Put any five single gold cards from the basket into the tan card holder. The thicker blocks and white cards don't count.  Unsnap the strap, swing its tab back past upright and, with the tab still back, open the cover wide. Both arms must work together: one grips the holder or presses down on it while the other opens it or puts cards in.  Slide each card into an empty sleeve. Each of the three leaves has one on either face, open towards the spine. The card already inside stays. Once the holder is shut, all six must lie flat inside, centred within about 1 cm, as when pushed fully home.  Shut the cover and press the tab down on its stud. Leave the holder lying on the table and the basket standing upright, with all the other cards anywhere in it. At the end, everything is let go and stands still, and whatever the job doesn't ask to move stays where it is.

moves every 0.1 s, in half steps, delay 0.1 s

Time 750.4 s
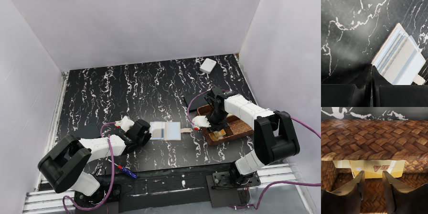C557 R564712358487599496466499594029 L480719353510576565561444556000

L492516495493500505500
L490516495493500505500
L490516495493500505500
L493516493495500506500
L493516493495500506500
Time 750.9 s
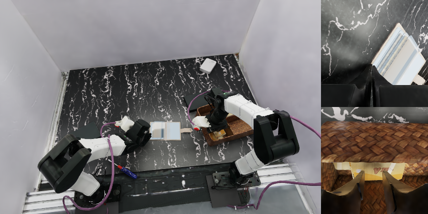C557 R563713358486599495465500594029 L480719353510576565561444556000

R500500500495500511500 L493516493495500506500
R502502500491500523500 L490516495493500505500
R500504500486500535500 L493516493493500505500
R496502502485498541500 L493516493493500505500
R488502499488494533500 L493516493495500506500
R484500502493492525500 L490516495495500506500
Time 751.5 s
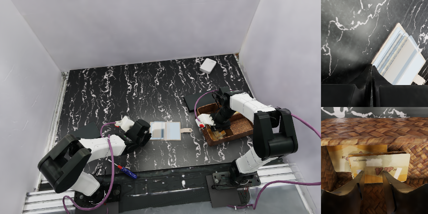C557 R566714358472595490468501595029 L480719353510576565561444556000

R481502504498492514500 L490516495495500506500
R485506504499494510500 L490516495493500505500
R485506504499496508500 L493516493493500505500
R485506504499498508500 L493516493493500505500
R486506502497498506500 L493516493495500506500
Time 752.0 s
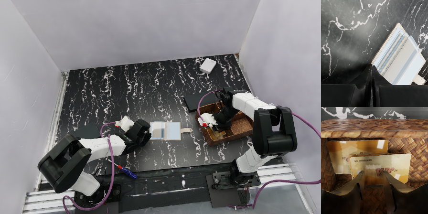C557 R565715358467594488466500594029 L480719353511576565561444556000

R486504500497498506500 L493516493495500506500
R488504501497498506500 L492516495495500506500
R488504501497498506500 L490516495493500505500
R488504501497498506500 L491516493493500505500
R488504501497498506500 L493516493493500505500
R488504501497498506500 L493516493495500506500
R488504501497498506500 L493516493495500506500
R488504501497498506500 L490516495493500505500
R488504501497498506500 L490516495493500505500
R488504501497498506500 L490516495493500505500
R488504501497498506500 L493516493495500506500
R482504500497498506500 L493516493495500506500
R474504499497498506500 L493516493495500506500
R468504498497498506500 L490516495493500505500
R464506498497498506500 L491516493493500505500
R466506498 L493516493493500505500
R468506498 L493516493495500506500
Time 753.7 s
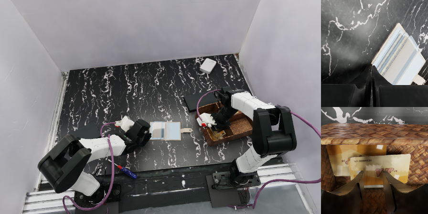C557 R563715358466593487465500594029 L480719353511576565561444556000

R466506498 L493516493495500506500
R468506498 L490516495495500506500
R472506497 L490516495493500505500
R480506498 L491516493493500505500
R482506498 L493516493493500505500
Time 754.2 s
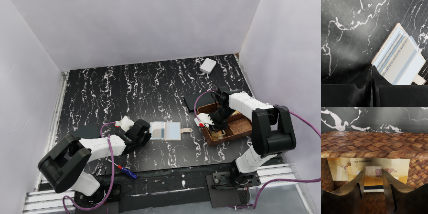C557 R561715358466593487465500594029 L480719353511576565561444556000

R484506498 L493516493495500506500
R484506498 L493516493495500506500
R484506498 L491516493495500506500
R484506498 L490516495493500505500
R484506498 L490516495493500505500
R486506498 L493516493493500505500
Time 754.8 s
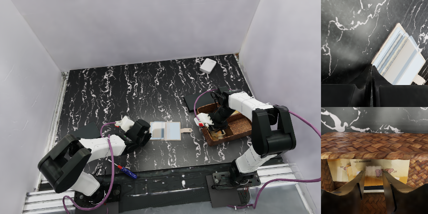C557 R561715358466593487465500594029 L480719353511576565561444556000

R486506498 L493516493495500506500
R486506498 L493516493495500506500
R486506498 L490516495495500506500
R486506498 L490516495493500505500
R486506498 L491516493493500505500
R486506498 L493516493493500505500
R486506498 L493516493495500506500
R486506498 L493516493495500506500
R484506502 L491516493495500506500
R481506506 L490516495493500505500
R481506506 L490516495493500505500
R483506506 L491516493493500505500
R485506504 L493516493495500506500
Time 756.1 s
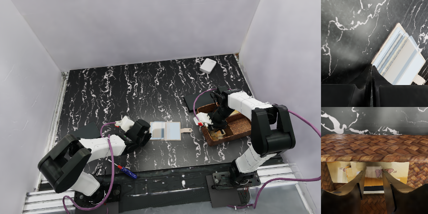C557 R560715358466593487466501594029 L480719353511576565561444556000

R485506504 L493516493495500506500
R486506502 L493516493495500506500
R488506503 L491516493493500505500
R488506503 L490516495493500505500
R488506503 L490516495493500505500
R488506503 L493516493495500506500
R488506503 L493516493495500506500
R488506503 L493516493495500506500
R488506503 L490516495493500505500
R488506503 L491516493493500505500
R490498503499496506500 L491516493493500505500
R492490503499494508500 L493516493495500506500
R494486503497494508540 L491516493495500506500
R497482506497494508540 L491516493495500506500
R505482513499496506540 L490516495493500505500
R510484515500496502523 L491516493493500505500
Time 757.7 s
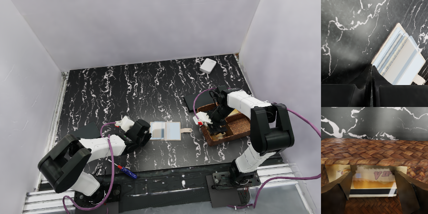C557 R558714359462591485463500593071 L480719353511576565561444556000

R514484520502498500519 L491516493493500505500
R514482522502498500509 L493516493495500506500
R512482517 L493516493495500506500
R511482511 L491516493495500506500
R507482507 L490516495493500505500
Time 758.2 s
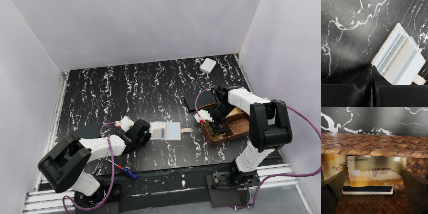C557 R559714361461591484463500593090 L480719353511576565561444556000

R506482505 L490516495493500505500
R505482507 L493516493493500505500
R505482507 L493516493495500506500
R505484507 L493516493495500506500
R506490503 L490516495495500506500
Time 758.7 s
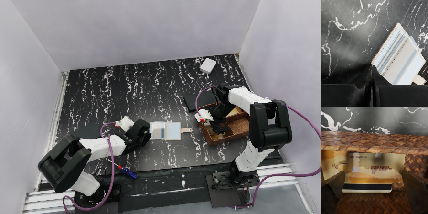C557 R560713361461591484462500593090 L480719353511576565561444556000

R504494500 L490516495493500505500
R504496500 L491516493493500505500
R502496502 L493516493493500505500
R502496504 L493516493495500506500
R502496504 L493516493495500506500
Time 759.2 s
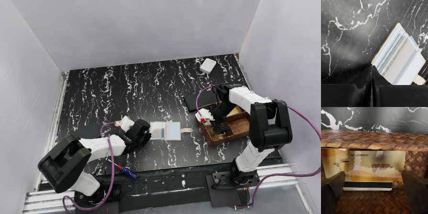C557 R560713361461591484462500593090 L480719353511576565561444556000

R502496504 L491516493495500506500
R502498504 L490516495493500505500
L490516495493500505500
L491516493493500505500
L493516493495500506500
L493516493495500506500
R506504505 L493516493495500506500
R507506509 L490516495493500505500
R511508511502502498500 L490516495493500505500
R511512513 L490516495493500505500
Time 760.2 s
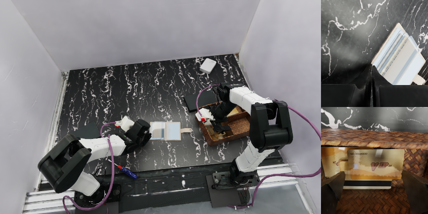C557 R560712362461591485463500593090 L480719353511576565561444556000

R509512511 L493516493495500506500
R505512509 L493516493495500506500
R501512506 L493516493495500506500
R502512504 L491516493493500505500
R502512504 L491516493493500505500
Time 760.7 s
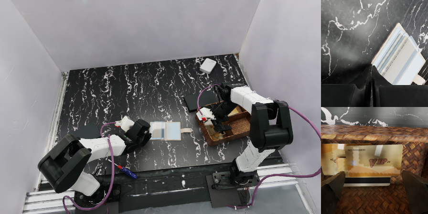C557 R561712363461591486463499593090 L480719353511576564561444556000

R502512504 L491516493493500505500
R502510502 L491516493495500506500
R500506500 L491516493495500506500
L491516493495500506500
L491516493493500505500
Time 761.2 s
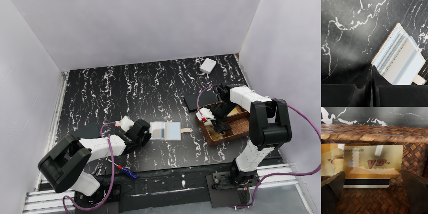C557 R562714363461591485463499593090 L480719353511576565561444556000

L491516493493500505500
L491516493493500505500
L493516493495500506500
R500504498 L493516493495500506500
R500508496 L491516493495500506500
R500514496498500500500 L490516495493500505500
R501518494 L490516495493500505500
R501518492 L491516493493500505500
R501516490 L493516493495500506500
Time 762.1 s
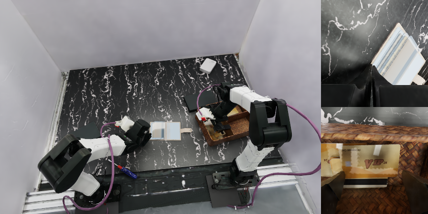C557 R561714364461591487463498593090 L480719353511576564561444556000

R502516486494500499500 L493516493495500506500
R502514486492500499500 L491516493495500506500
R502514484492500499500 L491516493493500505500
R502514484492500499500 L491516493493500505500
R502514486494500499500 L491516493493500505500
R501514488 L493516493495500506500
R501514488 L491516493495500506500
R502514486494500499500 L491516493495500506500
R502512486494500499500 L490516495493500505500
R502512486494500499500 L491516493493500505500
R502512486494500499500 L491516493493500505500
R502508484492500499500 L493516493495500506500
R500502484492500499500 L491516493495500506500
R500496484492500499500 L491516493495500506500
R500492486492500497500 L491516493493500505500
R500492486492500497500 L491516493493500505500
R502492486492502497500 L491516493493500505500
R503492490494502497500 L491516493495500506500
R503492492 L493516493495500506500
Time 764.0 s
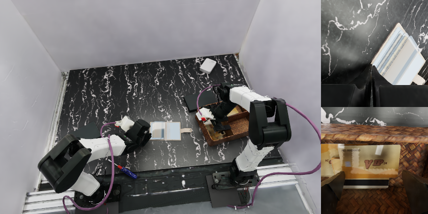C557 R562714364461591485463499593090 L480719353511576564561444556000

R501492492 L493516493495500506500
R501492492 L491516493493500505500
R501492494 L490516495493500505500
R500492498 L490516495493500505500
R498490504 L491516493495500506500
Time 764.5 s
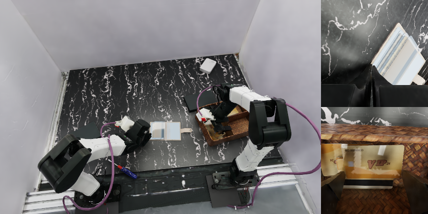C557 R562715362463591483464503593090 L480719353511576564561444556000

R497492508 L493516493495500506500
R497492510 L493516493495500506500
R497494508 L491516493493500505500
R497496506 L491516493493500505500
R498496504 L491516493493500505500
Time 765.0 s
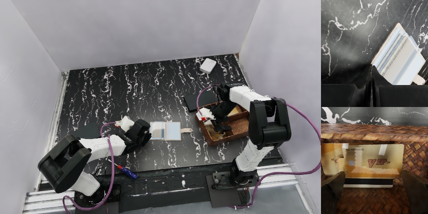C557 R562714362463591483464503593090 L480719353511576564561444556000

R498496504 L493516493495500506500
R498496504 L491516493495500506500
R498496504 L491516493495500506500
R498498504 L490516495493500505500
L491516493493500505500
L491516493493500505500
R498500500 L493516493495500506500
R498502500 L491516493495500506500
R496504498 L491516493495500506500
R496506496 L490516495493500505500
R498506496 L491516493493500505500
R499508494 L491516493493500505500
R501508492 L493516493495500506500
R501508492 L493516493495500506500
R501508492 L493516493495500506500
R501508492 L491516493493500505500
R501508492 L490516495493500505500
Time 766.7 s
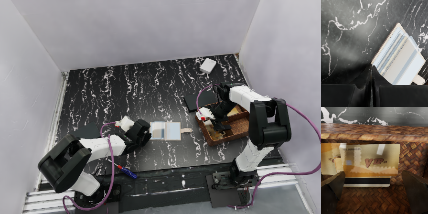C557 R562713363463591484464501593090 L480719353511576564561444556000

R501506492 L491516493493500505500
R501504494 L491516493495500506500
L493516493495500506500
L491516493495500506500
L491516493493500505500
